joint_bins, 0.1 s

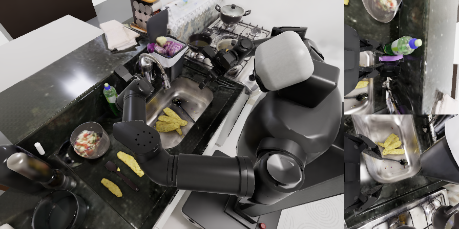R joints -33 -74 41 -131 -139 23 -80, 385 -282 62, 33 -9 -94, -27 -96 0, 92. L joints 90 151 86 -76 130 27 54, 661 86 107, 60 -6 -80, -3 -100 5, 36. Camera 125 451 822, 33 -48 -81, -83 -56 -1

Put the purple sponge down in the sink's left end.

128 128 128 128 128 128 128 255 130 131 127 132 128 124 130 97
